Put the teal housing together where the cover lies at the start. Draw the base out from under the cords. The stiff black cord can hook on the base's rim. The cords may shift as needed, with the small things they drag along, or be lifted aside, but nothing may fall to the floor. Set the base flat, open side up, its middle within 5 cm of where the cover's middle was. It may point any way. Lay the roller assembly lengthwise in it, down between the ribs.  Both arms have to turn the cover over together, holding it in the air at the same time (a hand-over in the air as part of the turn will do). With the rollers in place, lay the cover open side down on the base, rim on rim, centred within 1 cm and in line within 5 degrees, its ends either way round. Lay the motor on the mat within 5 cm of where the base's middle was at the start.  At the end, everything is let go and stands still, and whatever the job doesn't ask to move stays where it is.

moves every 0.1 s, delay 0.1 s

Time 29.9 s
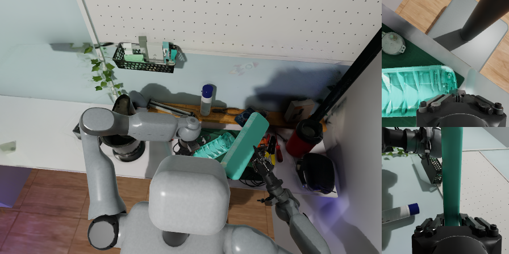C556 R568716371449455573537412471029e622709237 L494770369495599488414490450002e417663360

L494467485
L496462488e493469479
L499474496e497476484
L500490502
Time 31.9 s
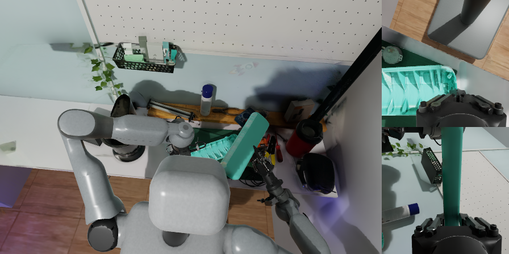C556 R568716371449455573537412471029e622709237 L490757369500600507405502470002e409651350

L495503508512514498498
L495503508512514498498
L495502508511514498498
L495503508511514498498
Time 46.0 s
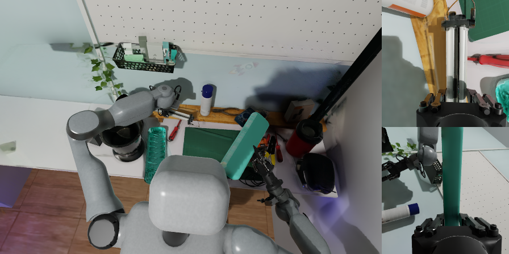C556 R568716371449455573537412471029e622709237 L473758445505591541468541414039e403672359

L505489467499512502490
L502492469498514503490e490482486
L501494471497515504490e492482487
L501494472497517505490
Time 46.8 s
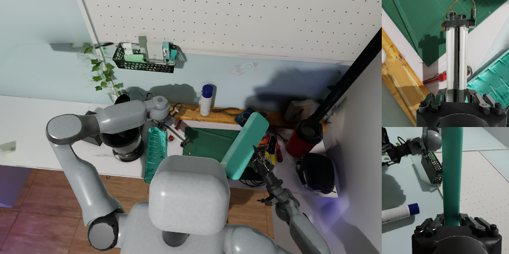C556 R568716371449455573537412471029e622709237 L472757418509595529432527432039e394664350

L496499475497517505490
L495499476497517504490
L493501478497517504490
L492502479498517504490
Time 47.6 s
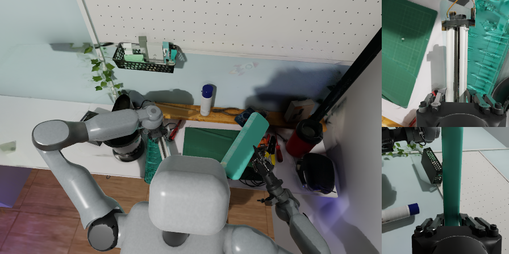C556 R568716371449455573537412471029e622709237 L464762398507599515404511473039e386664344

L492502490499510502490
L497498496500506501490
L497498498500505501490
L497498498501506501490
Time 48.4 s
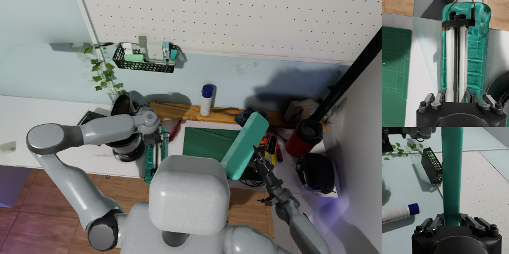C556 R568716371449455573537412471029e622709237 L459766392505599510400505492039e382666342

L498498499501504501490
L498498499501504501490
L500497500
L501496502
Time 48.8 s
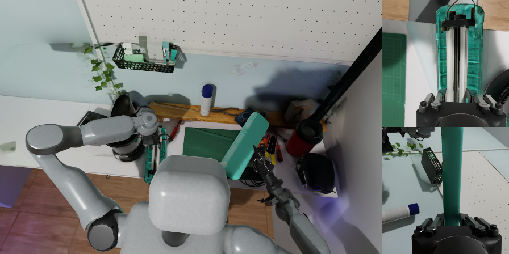C556 R568716371449455573537412471029e622709237 L458767391503599510400504497039e381666341

L501495503
L501495503
L501496503
L501498502
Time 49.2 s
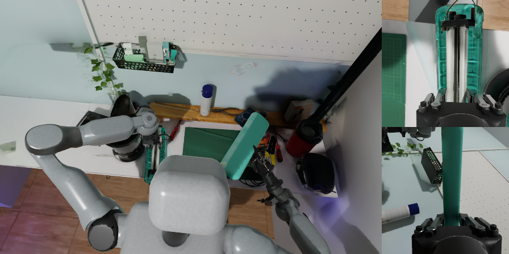C556 R568716371449455573537412471029e622709237 L458766391504599510400504497039e381666341

hold
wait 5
L500509501499500499490
L500516501499500498490
L499515499
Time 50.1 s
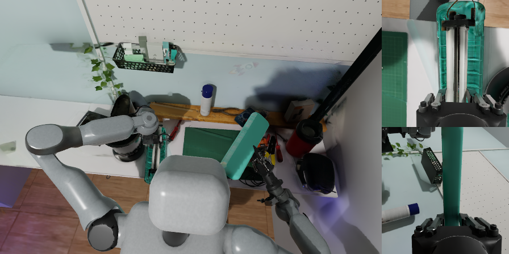C556 R568716371449455573537412471029e622709237 L459767392505599511400505498039e381666341

L498513498
L499513499
L499514498
L499509498
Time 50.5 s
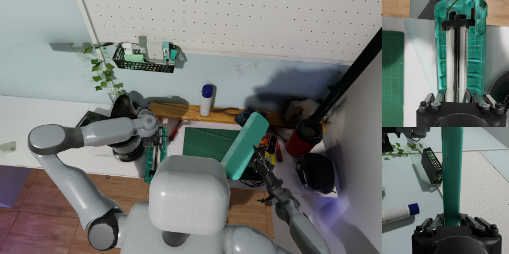C556 R568716371449455573537412471029e622709237 L459772392506599510400506497039e381668342

L499508498
L500508499
L499509498
L499508499
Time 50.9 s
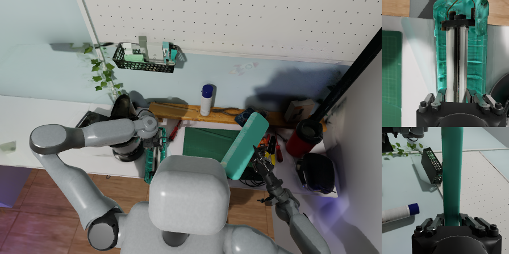C556 R568716371449455573537412471028e622709237 L459775392506599510400506497039e381670343

L499507499
L500507498
L500506498
L499505498499500499514e497505500
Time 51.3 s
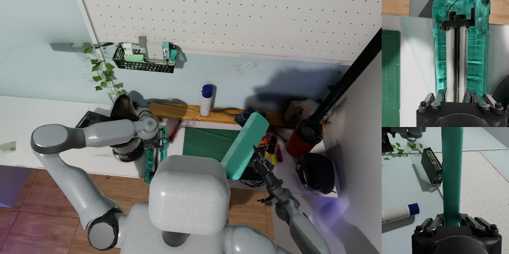C556 R568716371449455573537412471028e622709237 L459777392506599510400506497039e381670344

L500503498499500499509e497505500
L500502499500500500507
L499503497
L498504496
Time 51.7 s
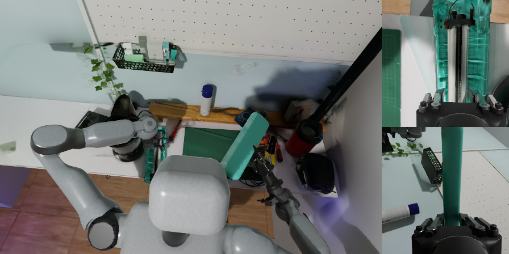C556 R568716371449455573537412471028e622709237 L459777393507599511400507497047e381671344

L499503497
L499502499
hold
hold
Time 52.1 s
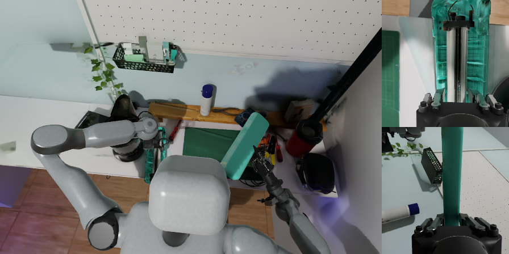C556 R568716371449455573537412471028e622709237 L459778392506599510400506497047e381671343

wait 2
L499487500
L499474500
R486505502499498497490 L499469497501500502500
R472510504499496495490 L497473491502501504500
R463512504498494494490 L497476487502502505500
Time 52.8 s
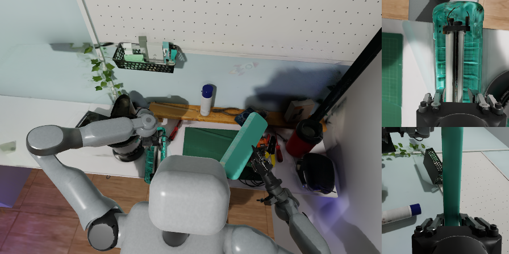C556 R565717372447456573535411472028e623709239 L457769390503599510400504497047e380668341

R462513505498493494490 L497475481502503508500
R462512505498493494490 L495474477503503511500
R462512505498494493490 L496474474504504511500
R462511504498494493490 L495475475503503509500e513465485
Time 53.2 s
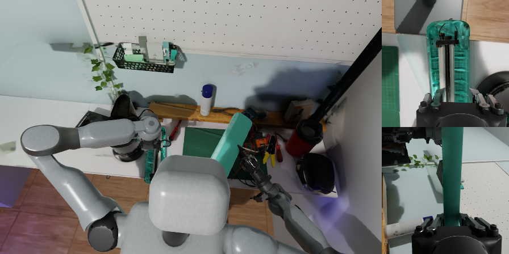C556 R551723375438464570529407477028e626707248 L454760382491599513400491500047e382660338

R462511504498493494490 L494476476502503507500e512463480
R463512504499493494490 L491475479502502507500
R463512505498493494490 L490476481501501503500
R462513504498493494490 L491476483501500499500e492482466
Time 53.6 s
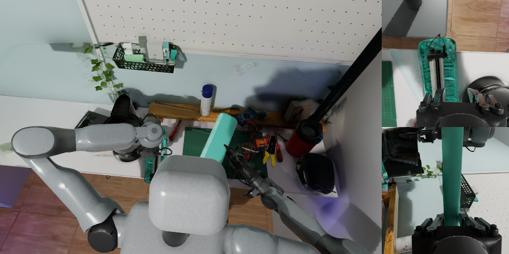C556 R535728378429473565521404483028e630705261 L450749372482597516402481503047e384648329

R462511504498494494490 L490477484500500497500e491481461
R461513504498494493490 L488477487500499495500
R461511504498493494490 L487477489499498491500
R462512503498493494490 L487477489498497489500
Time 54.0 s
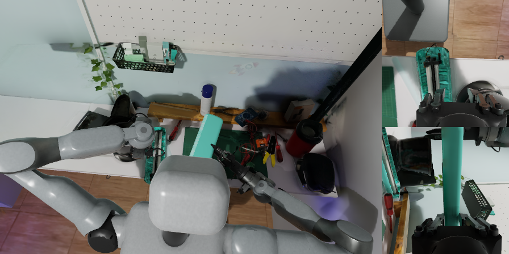C556 R523732381423480561514402486028e631702274 L446741366487598514401487502047e378645317

R462513503498493493490 L488477490498497489500e477510457
R463513504498493493490 L488477492499497488500e481509457
R463512505499494494490 L487476493499497488500
R463512505499494494490 L492486496499498493500
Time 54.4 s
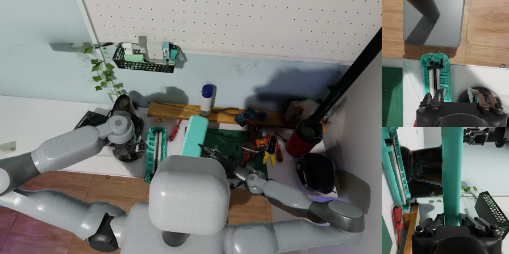C556 R509738383417489555506401490028e629698290 L441733362502599510400502499047e368651302

R461513503498493493490 L498494501
R462512504498493493490 Le507487492
R463512504499493494490e485498536 Le509484490
R463512505499494494490e483499536 L499498501
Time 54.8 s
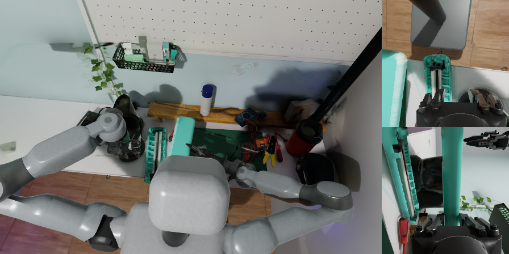C556 R495743386412499548498400494028e625695306 L440731361506599509400506497047e365653298

R463512505498494494490
R462512504498494493490
R462512504499494493490 Le507488492
R463511504499493494490 Le508486491
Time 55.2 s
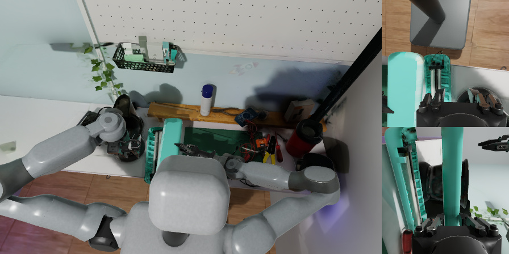C556 R481748389409509541489401497028e618694320 L440730361506599509400507497047e366651297

R466512504499494495490 L498499501
R471512504499496496490
R476512502499497496490
R482509502500497497490
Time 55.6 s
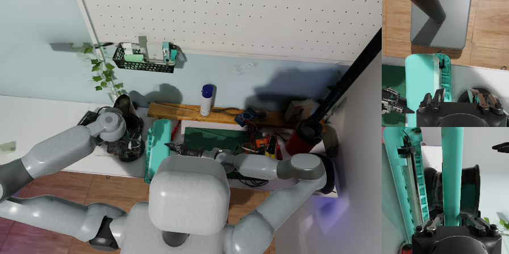C556 R468754391408516534482402498028e609693332 L439730361506599509400506497047e368648295

R488509501 Le505492494
R492510501e494509507 Le505492495
R494509500
R495507501
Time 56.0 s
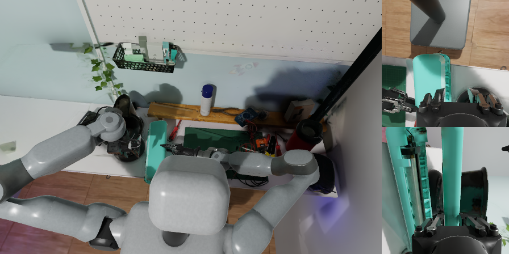C556 R464757391407517533481402497028e606694336 L439730361506599509400506497047e369647294

R496506501
R497504501
R497504501
R497504501
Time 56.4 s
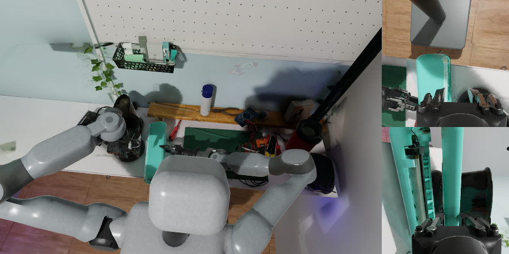C556 R463759391407517533481402498028e605696337 L439730361506599509400506497047e369647294

R497504501
R498502501
hold
hold
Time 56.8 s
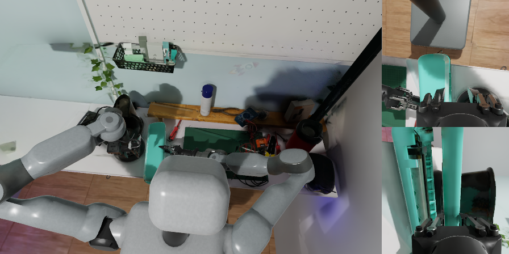C556 R462761391407518533481402498028e604697338 L439730361506599509400506497047e369647294

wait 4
R500505500500500499490
R499510500
R500514499499499498490
R500515499
R500510500
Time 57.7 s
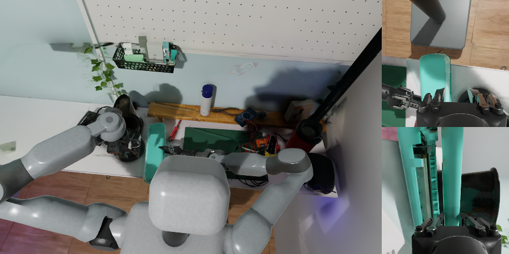C556 R462764392407519532480402497028e603698339 L439730361506599509400506497047e369647294

R500506499
R501503499
R501505499
R501507499
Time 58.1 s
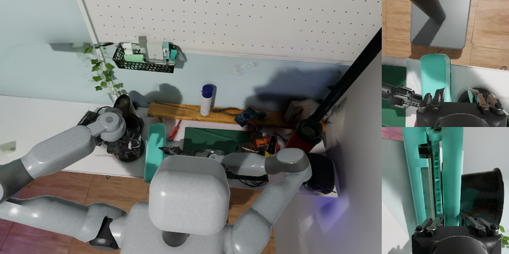C556 R462765392407519532479402498028e602699340 L439730361506599509400506497047e369647294

R500508499500500500514
R500509499
R501509499
R501507499499500499507
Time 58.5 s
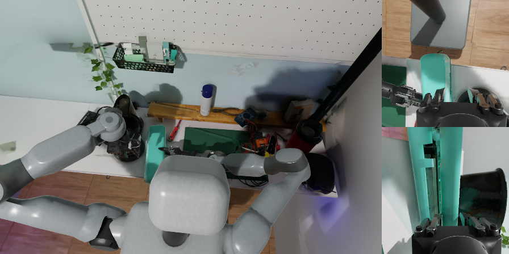C556 R462767392407519532480402497039e602700340 L439730361506599509400506497047e369647294

R501507500
R501507500
R501505499
R501503498
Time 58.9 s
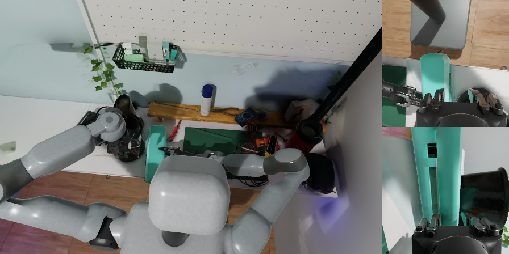C556 R462769392407519532479402498044e601700341 L439730361506599509400506497047e369647294

R500503499
R500503499
R501503499
R501502499
hold
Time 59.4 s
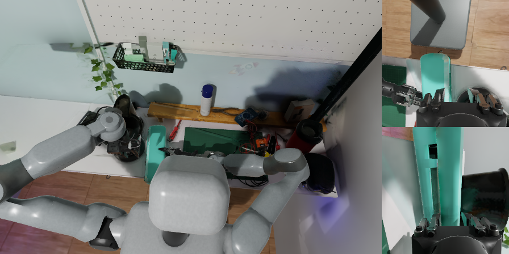C556 R462769392407519532479402498044e602700340 L439730361506599509400506497047e369647294

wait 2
R511498497
R522496494
R528493494
R529491495
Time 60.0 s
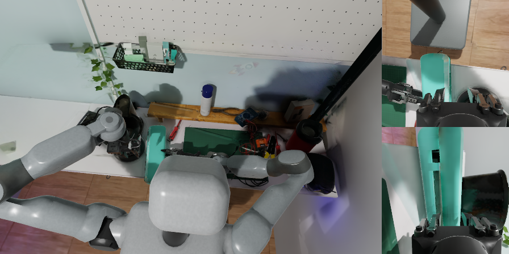C556 R467769389407520531479402498044e605699337 L439730361506599509400506497047e369647294

R531484494
R533479494500502500500
R532482495496504497500
R531487496492506495500
